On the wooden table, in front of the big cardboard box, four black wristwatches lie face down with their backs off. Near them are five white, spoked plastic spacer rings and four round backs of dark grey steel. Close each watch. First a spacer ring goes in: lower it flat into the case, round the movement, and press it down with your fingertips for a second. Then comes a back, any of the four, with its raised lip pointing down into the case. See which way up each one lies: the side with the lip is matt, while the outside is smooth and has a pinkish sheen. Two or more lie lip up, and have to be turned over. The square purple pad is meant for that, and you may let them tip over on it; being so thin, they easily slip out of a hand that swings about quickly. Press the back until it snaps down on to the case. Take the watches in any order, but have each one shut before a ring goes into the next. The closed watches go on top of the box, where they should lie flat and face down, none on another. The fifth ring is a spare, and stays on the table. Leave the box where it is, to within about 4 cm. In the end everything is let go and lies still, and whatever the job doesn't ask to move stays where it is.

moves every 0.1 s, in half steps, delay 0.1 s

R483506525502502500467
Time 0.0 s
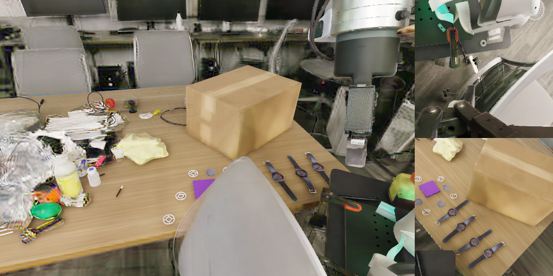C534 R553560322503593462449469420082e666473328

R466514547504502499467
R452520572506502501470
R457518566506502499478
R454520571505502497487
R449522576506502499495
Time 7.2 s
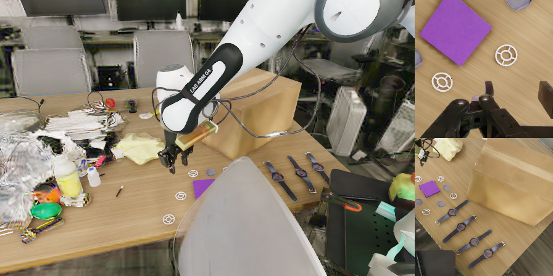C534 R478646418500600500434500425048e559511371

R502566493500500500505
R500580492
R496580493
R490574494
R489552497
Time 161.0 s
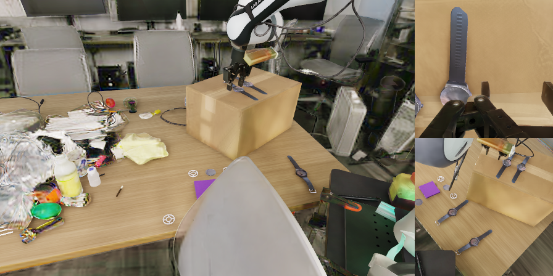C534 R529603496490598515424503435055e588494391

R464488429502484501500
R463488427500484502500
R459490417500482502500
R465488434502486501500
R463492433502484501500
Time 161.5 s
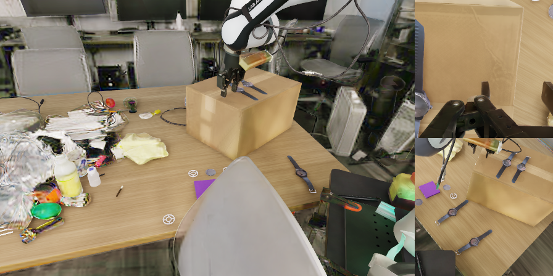C534 R521604481491599513431503427055e587489385

R462494429502484501500
R456498420500482502500
R464496437500486502500
R461500435502486501500e495484470
R461502435502486501500e491486471
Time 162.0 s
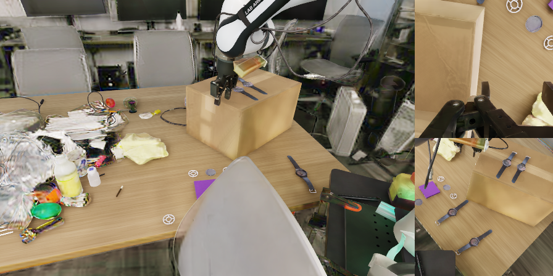C534 R514606468491599510439503421055e586487381

R455508427502484501500
R465502443502488501500
R466508445502486501500
R465512443502486501500
R459518436502484501500
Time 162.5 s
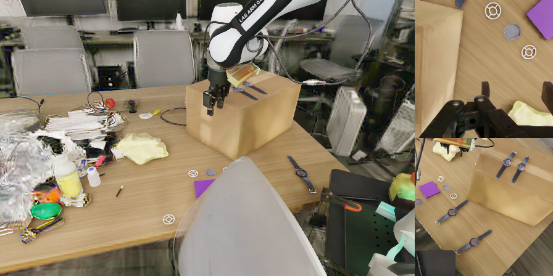C534 R508611455492599508445503416055e583486377

R465512449502488501500
R460518446502486501500
R458524446500486502500
R452534440500484502500
R458528455501488504500
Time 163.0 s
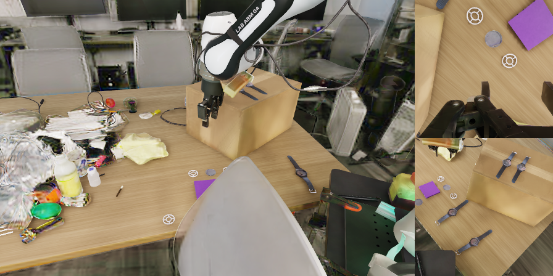C534 R503615443494600507453503412055e581486374

R456538455502486501500
R454544454502486501500
R448550447500484502500
R453540458501488504500
R453544458501488504500
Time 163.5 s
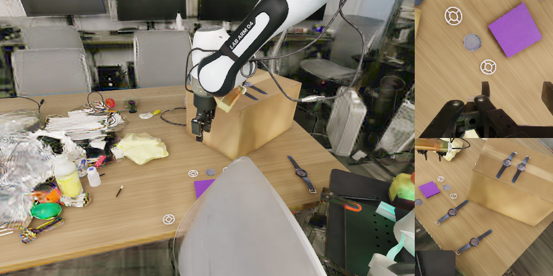C534 R498623432496600505461503408055e577489373

R453548458500486502500
R449554451500484502500
R452544464501488504500
R448546463501486504500
R443550462501486504500
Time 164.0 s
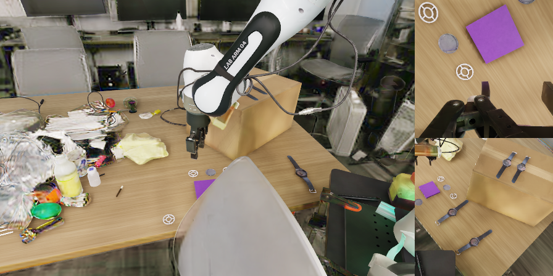C534 R493632422497600504469503405055e572493372

R440556455500484502500
R444546464499488504500
R443550462499488504500
R441552461499486502500
R437558454499484502500
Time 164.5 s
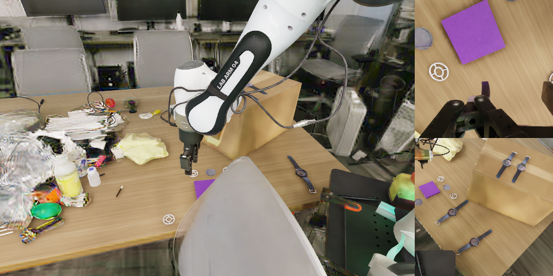C534 R489642413499600502476502403055e566499371

R444548464501486504500
R443550461499486504500
R442554459499486502500
R439560451499484502500
R444548464499486504500
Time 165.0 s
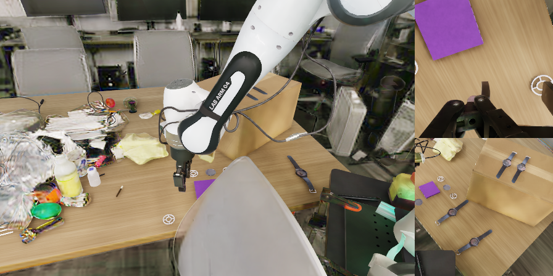C534 R483651403500600501485501401055e561506369

R443554461499486502500
R442556459499486502500
R441560455499484502500
R448552463499486502500
R455554476499490502500
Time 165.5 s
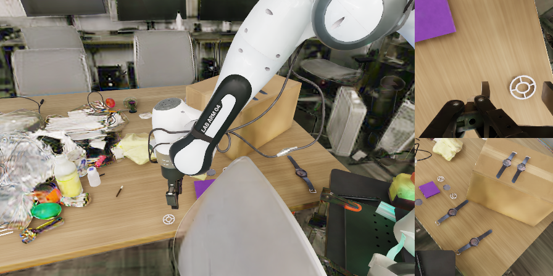C534 R478661394502600501493501400055e556514367

R462552489499494504500
R466548496499496504500
R468544497499496504500
R468536497499496504500
R468530497499496506500
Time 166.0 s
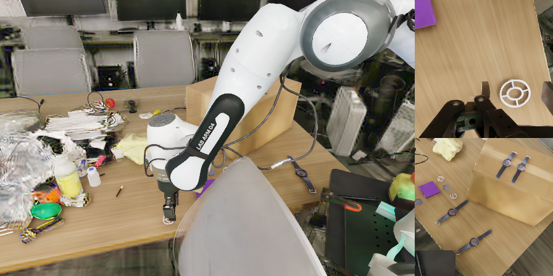C534 R476669391503600500496500400055e553521366

R468526497499496506500
R470524497499496506500
R471518499499496506500
R473518500499498506500
R473520500498498507500
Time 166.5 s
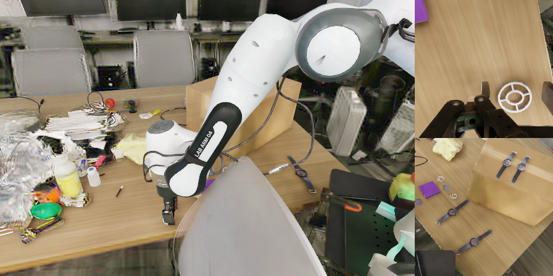C534 R475673390503600500497500400055e552525366

R474516502498498507500
R474512502498498507500
R476508502499498506500
R476504502499498506500
R476504502499498506500
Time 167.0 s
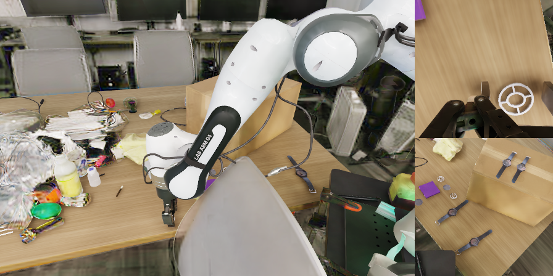C534 R475675390503600500497500400055e551527366

R480504501
R487504499
R494504499
hold
hold
